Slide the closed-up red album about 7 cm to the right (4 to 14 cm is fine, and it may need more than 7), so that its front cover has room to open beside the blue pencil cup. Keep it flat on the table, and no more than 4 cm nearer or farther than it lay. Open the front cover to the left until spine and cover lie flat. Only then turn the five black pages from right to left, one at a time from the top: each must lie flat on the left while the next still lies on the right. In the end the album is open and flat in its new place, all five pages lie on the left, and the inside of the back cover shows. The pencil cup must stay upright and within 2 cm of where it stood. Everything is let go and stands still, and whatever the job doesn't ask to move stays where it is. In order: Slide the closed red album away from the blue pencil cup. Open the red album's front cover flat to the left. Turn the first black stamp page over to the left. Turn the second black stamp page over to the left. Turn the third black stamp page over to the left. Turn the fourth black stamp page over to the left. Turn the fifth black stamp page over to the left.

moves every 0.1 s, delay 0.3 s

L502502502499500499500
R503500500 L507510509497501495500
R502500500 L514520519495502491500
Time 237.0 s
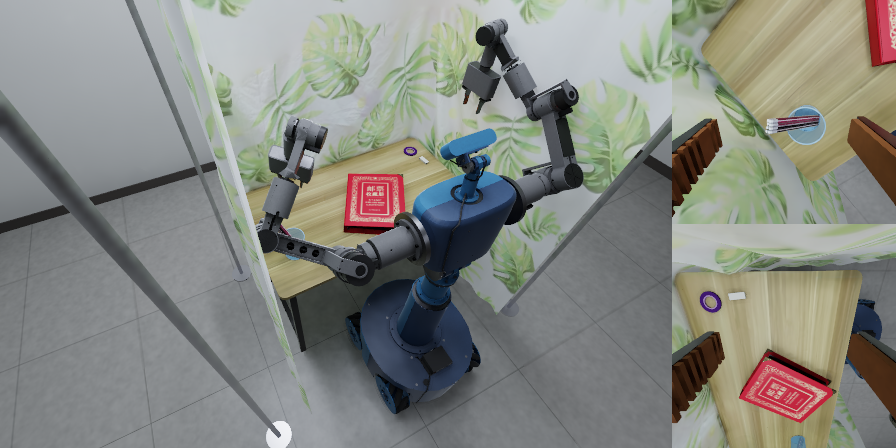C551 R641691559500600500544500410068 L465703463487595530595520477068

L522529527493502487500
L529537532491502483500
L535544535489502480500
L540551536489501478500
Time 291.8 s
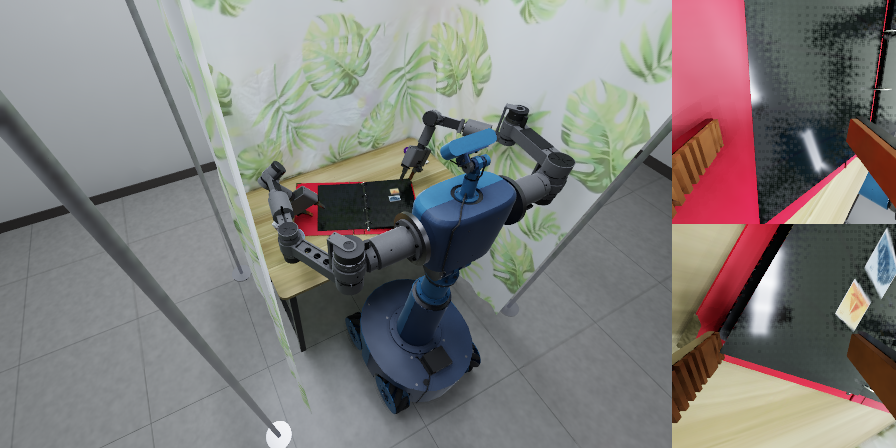C551 R586773545466587466427452450068 L485780499564575519576435503067

R496486502495505502500
R496486502495506502500
R498491501498503501500
R494482502496507501500 L511480500499501500500
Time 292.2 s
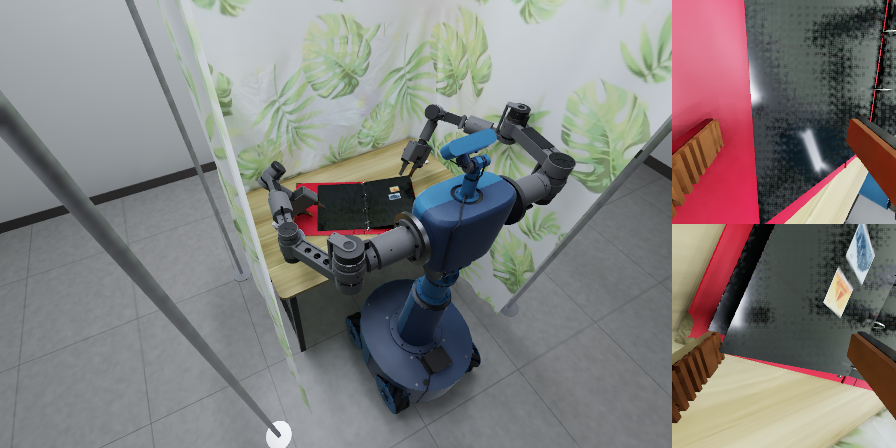C551 R585768546462585463425448459068 L485780499564575519576435503067

R489470503493512502500 L522459501498502500500
R484466503493512504500 L532458501499502499500
R482467503494511505500 L539464501499502498500
R479470501495510505500 L539467501499502499500
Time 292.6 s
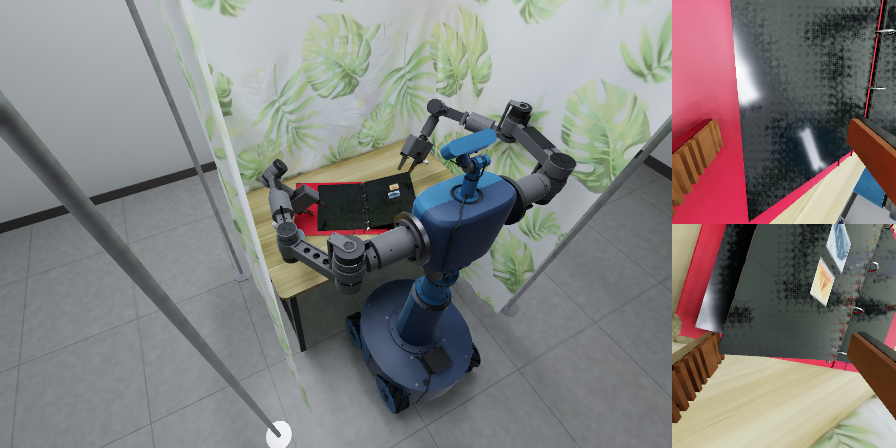C551 R582760546455581462422444472068 L489773499564575516576435504068

R476472500495510505500 L537468502499502499500
R485484500497505503500 L520483501
R496495500 L505496500
hold
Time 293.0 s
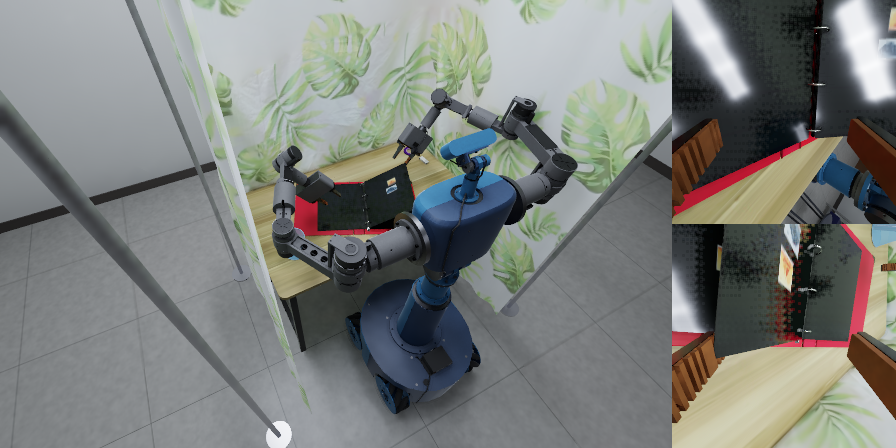C551 R573747547444574464423437490068 L505758499566574513574433504068

hold
hold
R487490498500505501500 L513487500499501500500
R474479497500509502500 L527474501498502499500
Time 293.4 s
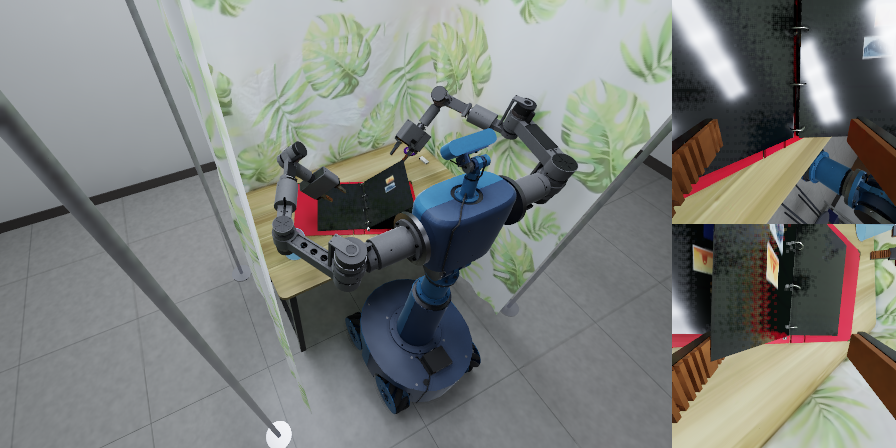C551 R572746547443574464423436491068 L507757499566574513574433503068

R469476496502510503500 L531470501
R467478496504511503500 L529472501499502499500
R476486497504507502500 L521480501
R485492499503503501500 L513488501
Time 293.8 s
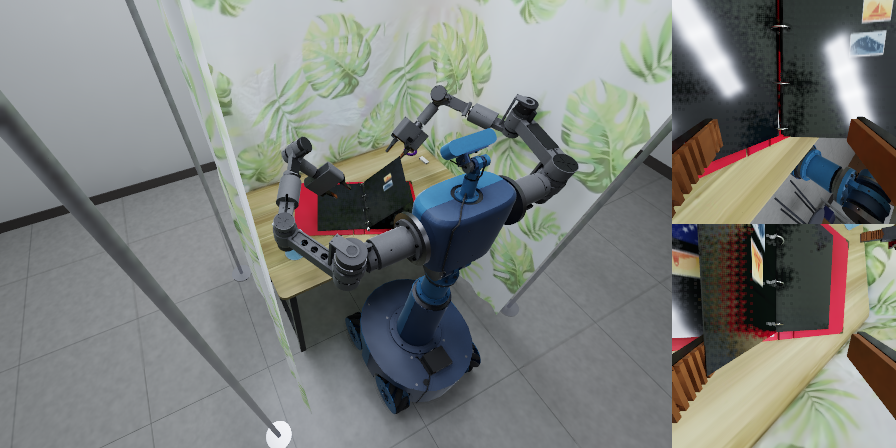C551 R563739546438572470424435500068 L515749499567574511574433504068

R487494499502502501500 L510490500
R487493498502502501500 L511490500499501499500
R487494498502503501500 L511490500
R487494499502503501500 L510490500
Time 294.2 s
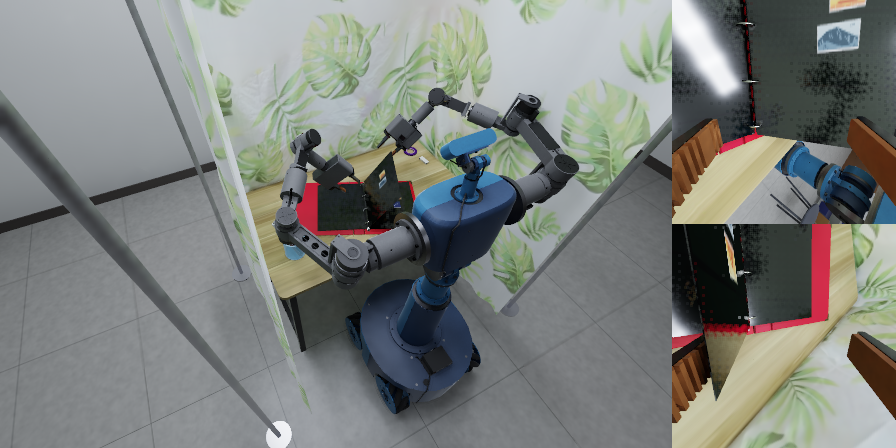C551 R555735545434572478426433502068 L522742499567573509573432503068

R487494499502502500500 L510490501
R491496499 L508493501
R491497498502502501500 L507494500
R488497499502502501500 L508492500499501499500
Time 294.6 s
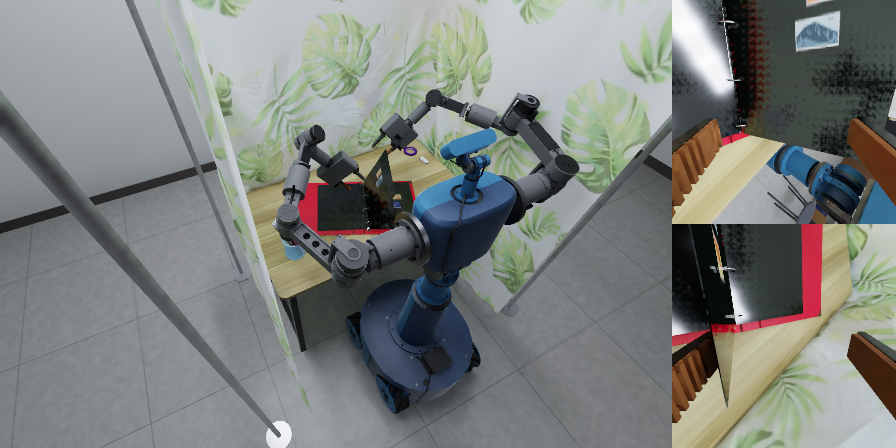C551 R549732545433572483427432504068 L526738500568573508573432503068

R486496500503501501500 L509491500
R486496498503501501500 L510491500
R486497498503502501500 L509491501
R486497499503502501500 L509491500
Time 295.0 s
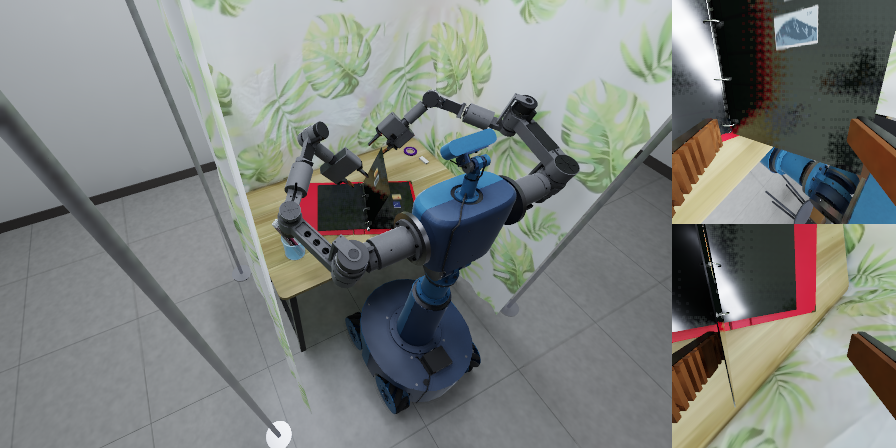C551 R544731544432572487427431503068 L530735500569572507572431503068

R486497499503501501500 L510491500500501500500
R490498499 L507494500
R490499499503501501500 L503498500
R488499499504501501500
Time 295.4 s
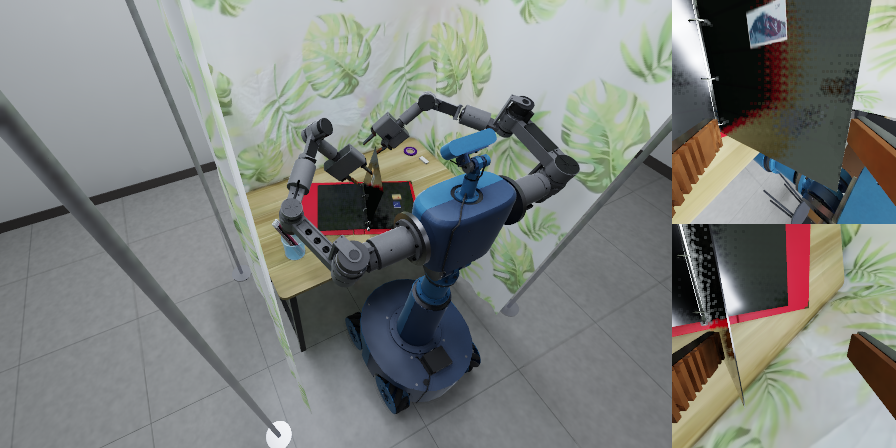C551 R539730544430571492429430502068 L534731500569572507572431503068

R486499499505500501500
R486500499505500501500
R486500498504500501500
R486500498504500501500
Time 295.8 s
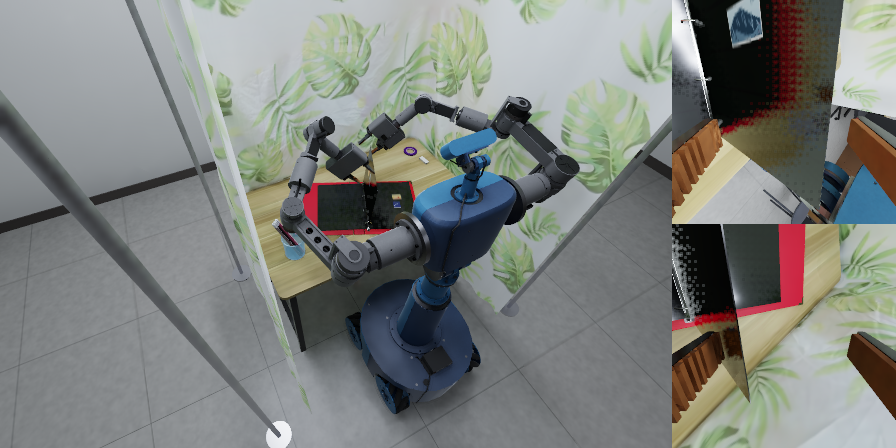C551 R534729543429570496430429499068 L534731500569572507572431503068

R485500498505499501500
R491500499503499501500
R500497499500500500500 L494502500
R506494500500501498500 L488503500
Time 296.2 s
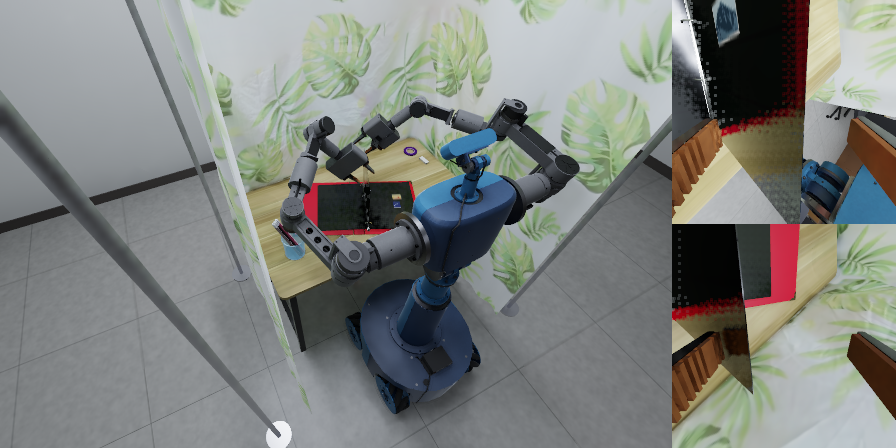C551 R528728543428569501431428494068 L534731500569572507572431503068

R508492501 L486504500
R508491501500500499500 L487505499
R508492501500500498500 L487505499
R506494500 L488503500
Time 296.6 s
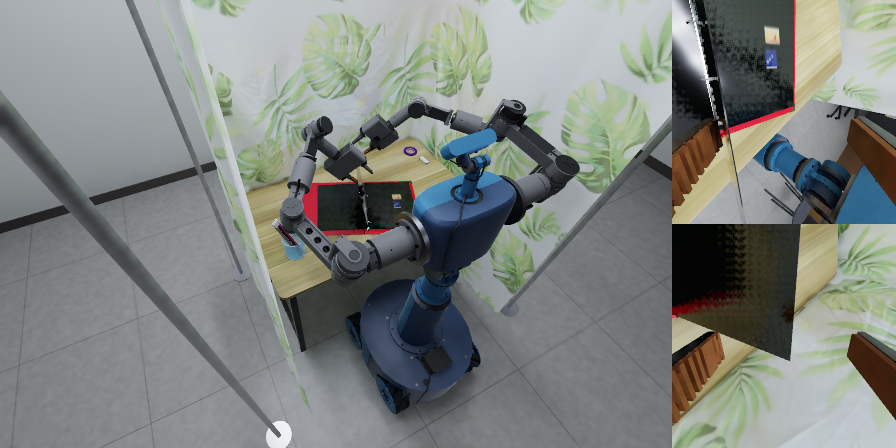C551 R529727542429570501430429494068 L531731500569572506572431502068

R506501501501499498500 L490504500
R508508503501497498500 L491505500
R509510503502496497500 L490505500
R510511504502497497500 L490505500
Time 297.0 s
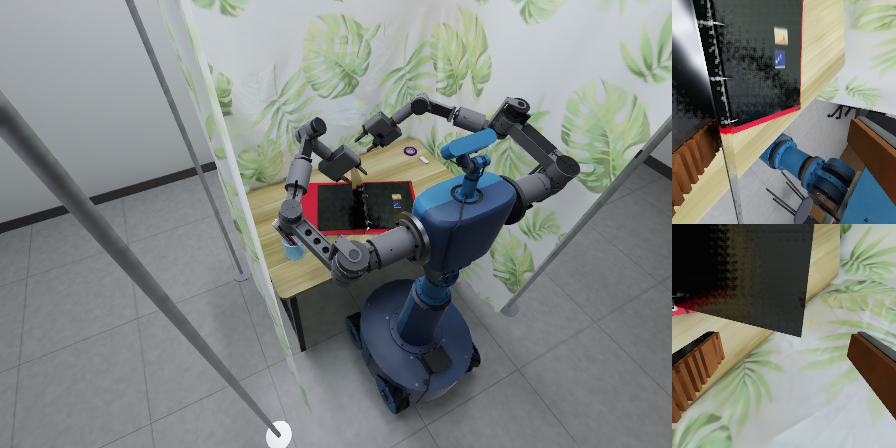C551 R532725543431572501428431493068 L526733500569572506572431502068

R509511503501497497500 L490506499
R509510504501497497500 L490506499
R509510503502497497500 L490505500
R506507502 L494503500
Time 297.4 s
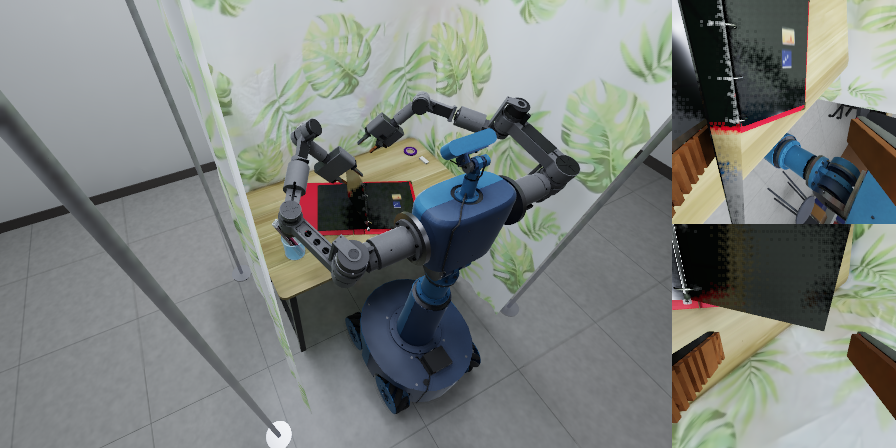C551 R536729545434575500426434487068 L522735500569572506572431502068

R506507503501498499500 L494504500
R508509503501496498500 L492506500
R510510503501496497500 L491507499
R510510503501497497500 L491507499
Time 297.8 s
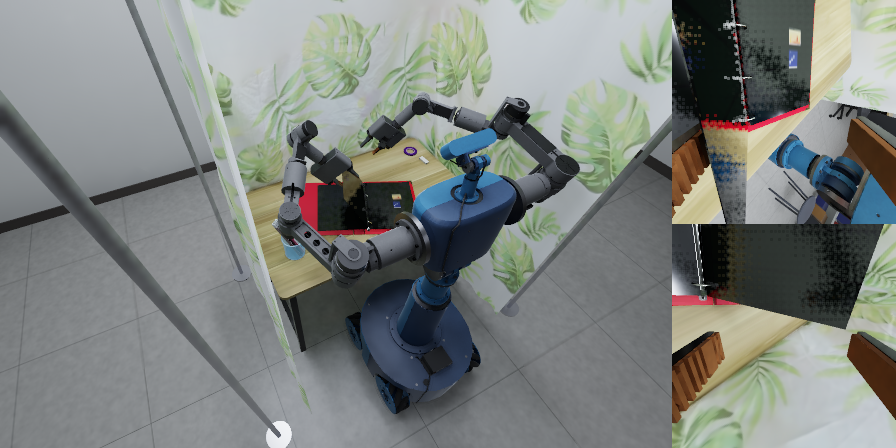C551 R538733545436577499425437482068 L519737500569572506572431502068

R510510502501497498500 L491507500
R510510503501497498500 L491507500
R510511503502496497500 L491507500
R506507502501497498500 L494505500
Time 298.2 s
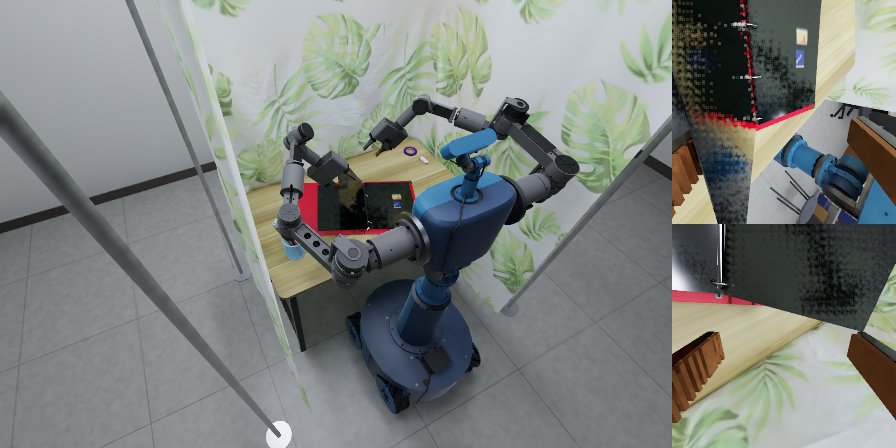C551 R543737546439579496423440477068 L515740499569572507572431502068

R506506502501498498500 L495505499
R509509501501497498500 L493507499500499500500
R510510501501496498500 L492508500
R511510503501496497500 L492508500
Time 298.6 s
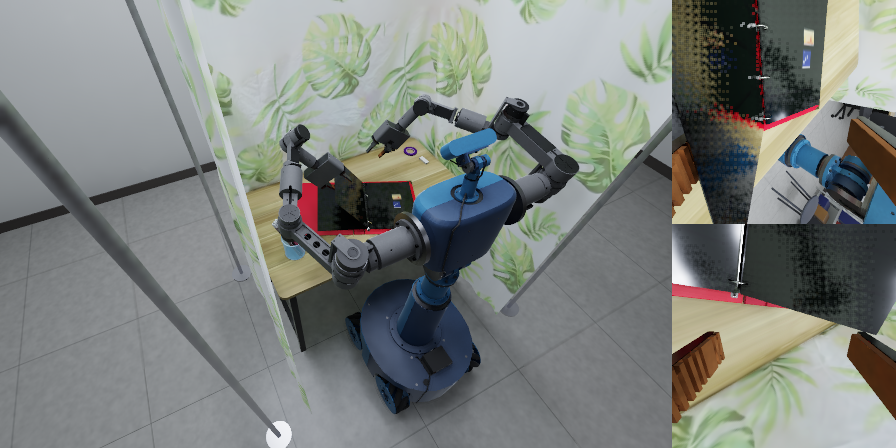C551 R546741547442582495423443472068 L512742499569572507572431502068

R510510502501496497500 L492508500
R510510501501496498500 L492508500501500500500
R510510501501496498500 L492508499
R507506502 L495506499
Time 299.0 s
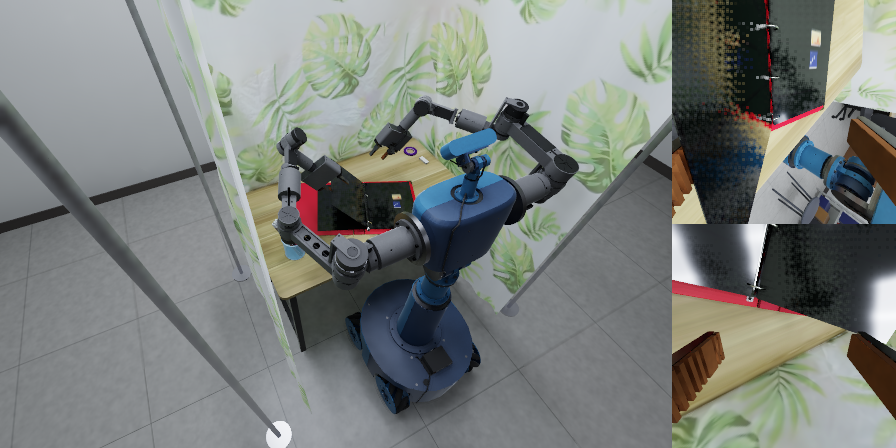C551 R550745548445584493422447467068 L509745499569572507572431503068

R507506501500498498500 L496506500
R510509501500497498500 L494508500
R510510501501496498500 L494509500500499501500
R511509501501496497500 L494510500
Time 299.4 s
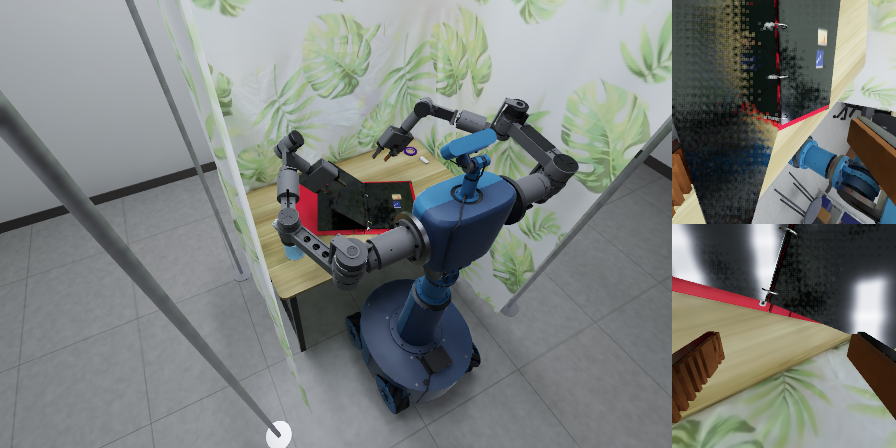C551 R553748548448585492423449462068 L506748499569572508572431502068

R511509501500496497500 L493510500
R511510501500496498500 L493509500
R510510501501496498500 L494509499500500501500
R507506501501497499500 L496506499
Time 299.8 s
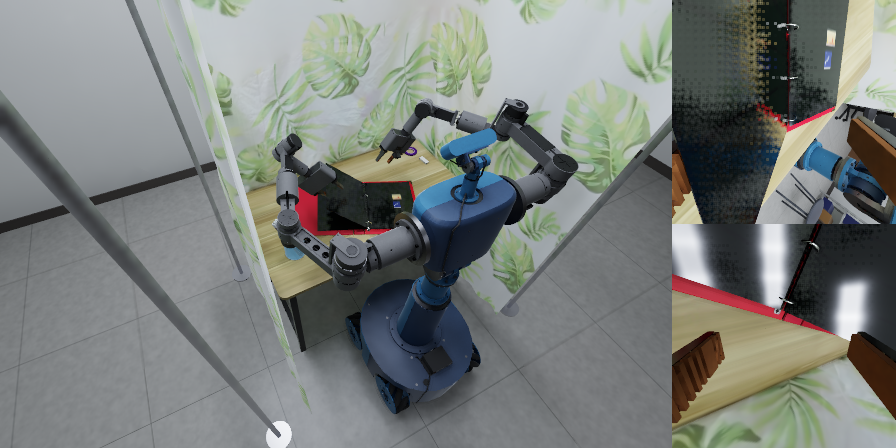C551 R558752548452587489423452457068 L503752499568573508573431503068

R507506500500497499500 L497506500
R510508500500496498500 L496509500
R511509500500496497500 L495510500501499501500
R511509500500496498500 L495510500
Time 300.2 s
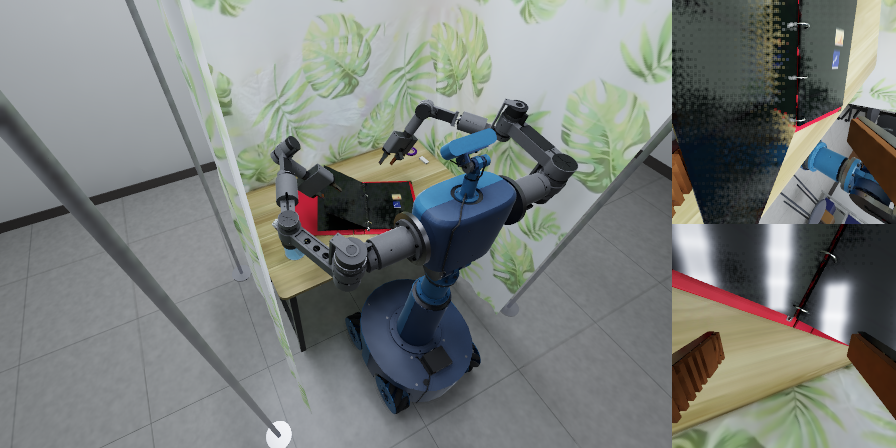C551 R561755548454588488425454452068 L502755499568573508573432503068

R511509500500496498500 L494510499
R512509501500496498500 L495511499
R511509500500496498500 L495511500
R508505500 L497507500
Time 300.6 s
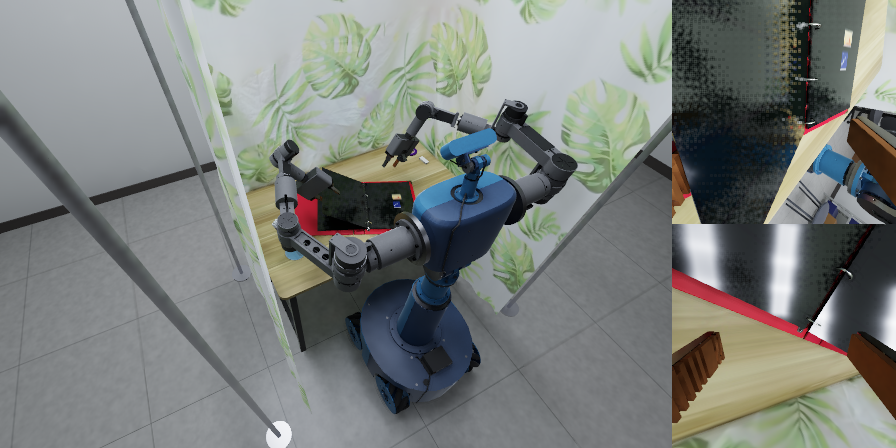C551 R566759548458590485426457448068 L500759499567574509574433502068

R508505500500497499500 L498507500
R511507500500496498500 L497509500
R512508499500496498500 L497511500500499501500
R512507499500495498500 L497511500
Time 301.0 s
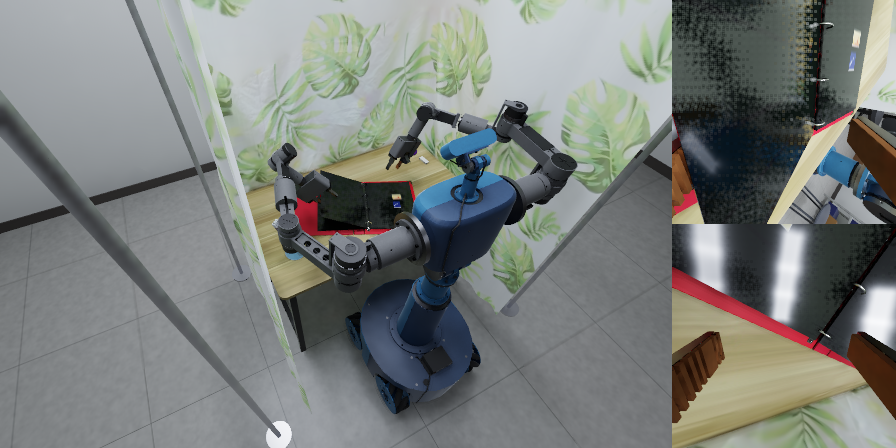C551 R571762548462591482429459443068 L498763499567574510574432503068

R512507500500495498500 L496511499
R512508500500495498500 L496512500
R511507499499496498500 L496511500501500500500
R512506499499496498500 L497511499
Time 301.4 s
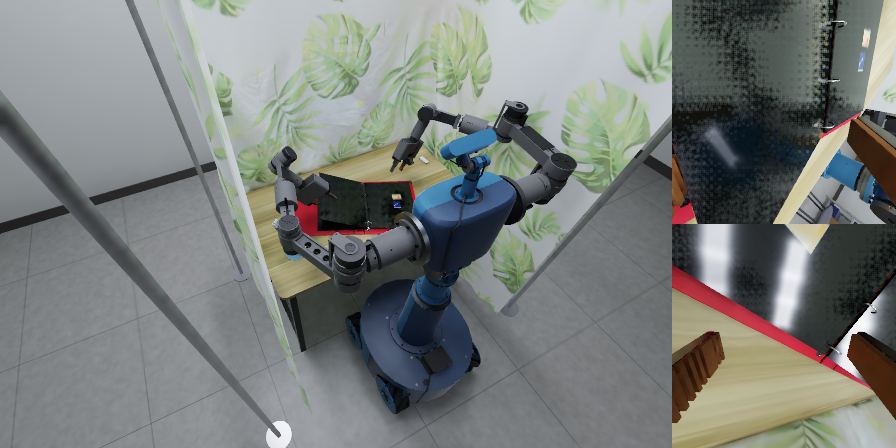C551 R575765548465592480431461439068 L496767499566574510574433503068

R513506499500495498500 L498512499
R513506498499495498500 L499512500501499500500
R513506499499495498500 L498512500
R513505499499495499500 L497512500
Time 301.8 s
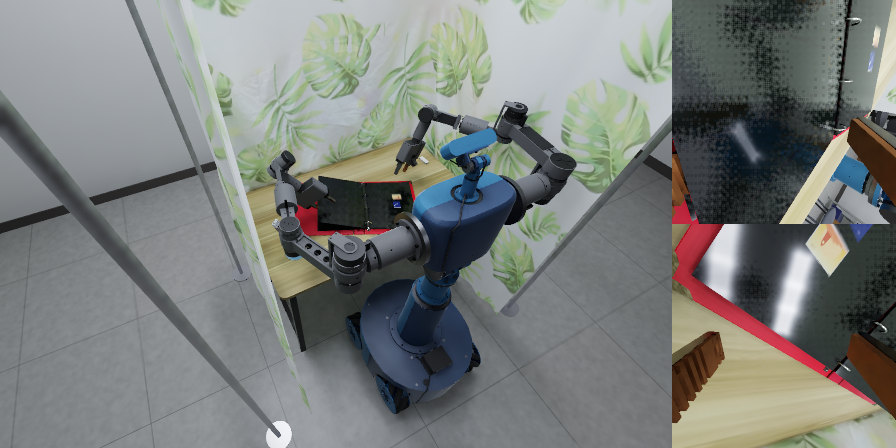C551 R580768547469592477435462434068 L495772498566574511574433503068

R513505498499495499500 L498513500
R510504499500497499500 L499509500
R506508500500498499500 L495504499501499500500
R505511500 L492501499
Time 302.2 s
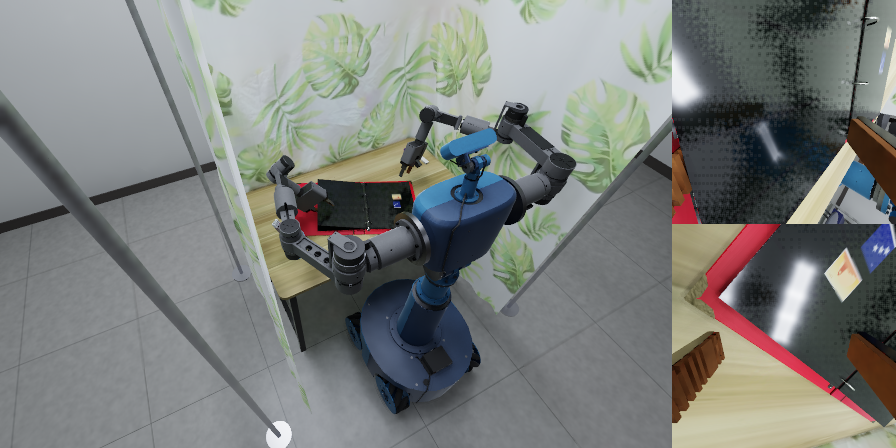C551 R586770547473593474440463430068 L494777499566574512574433503068

R504512499500499499500 L491500499
R503511499 L493500500
R503510499500499500500 L494500500
R503508500500498500500 L494500500
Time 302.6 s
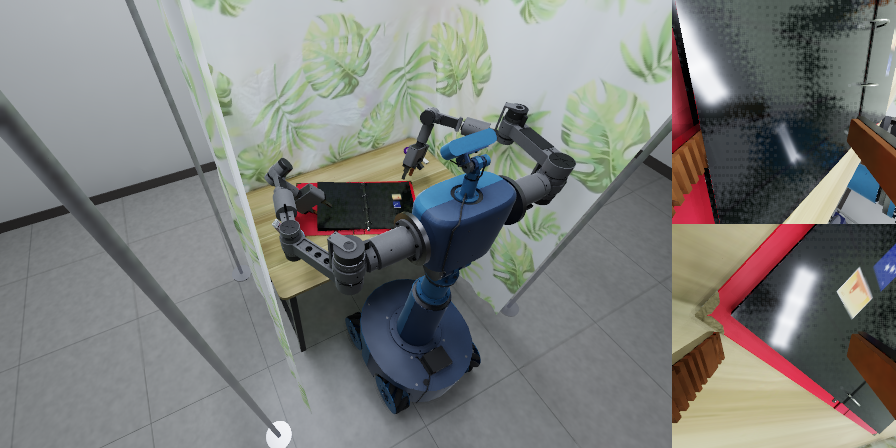C551 R588774546475593473441463428068 L491779498566574514574433503068

R503507500 L494500500501499500500
R503507500 L496500500
R502507500499499499500 L495500500
R502506500 L496500500
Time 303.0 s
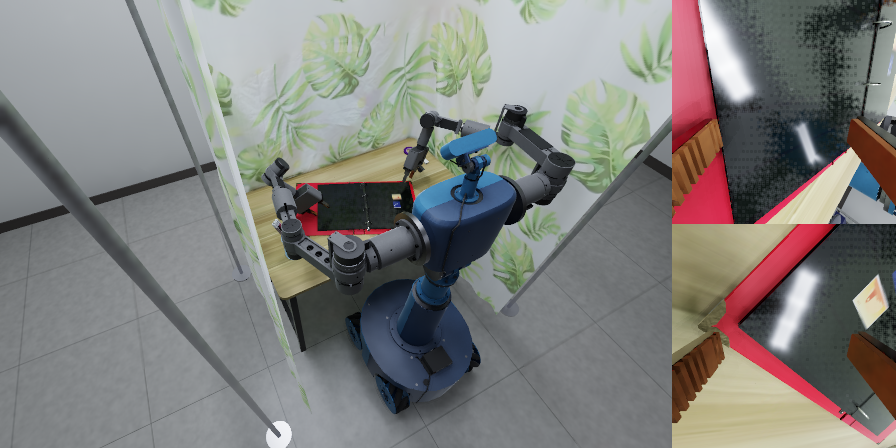C551 R589778546476593473442463427068 L489778498566574514574433502068

R500504498 L497500500
R500502499 L497501500
R500501500 L497502500
R500501500 L497503500500500501500
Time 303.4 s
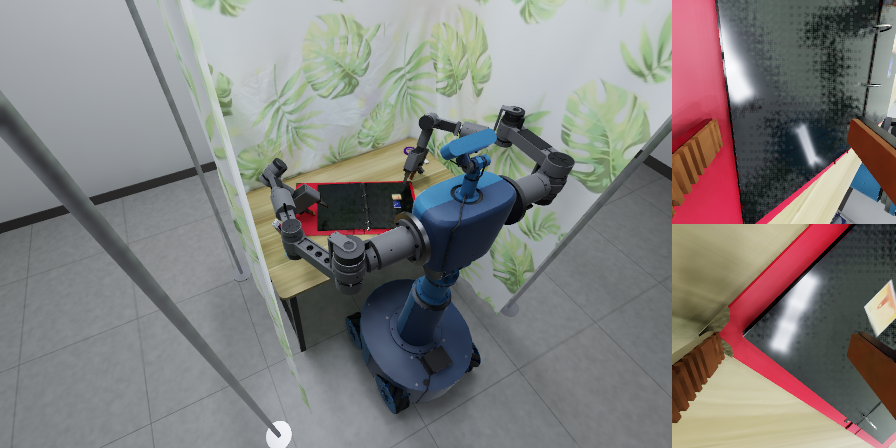C551 R590780545477593471443463427068 L487779498566574515574433503068

R499501499 L497503499
R499501499 L497502499500499501500
R500501499 L498502500
R500501500 L497502500
